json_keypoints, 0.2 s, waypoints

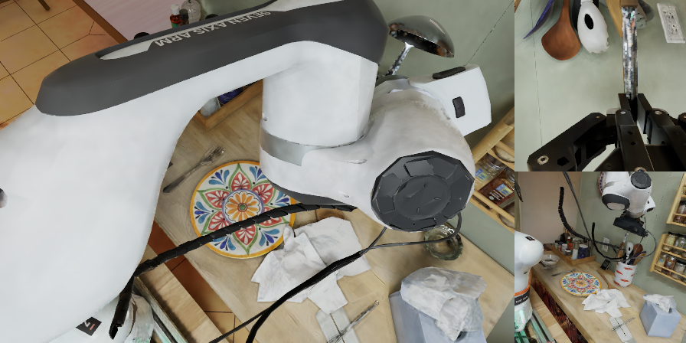R 569 -119 420, 74 42 -53, -40 90 16, 13. Camera 157 -259 824, 34 35 -87, 73 -69 1
{"arm": {"points": [481.0, -169.4, 483.2, 576.0, -133.8, 417.0, 562.8, -104.1, 422.3]}}

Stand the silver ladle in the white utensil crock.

{"arm": {"points": [529.1, -192.3, 486.6, 625.0, -148.2, 428.6, 615.1, -130.4, 429.5]}}
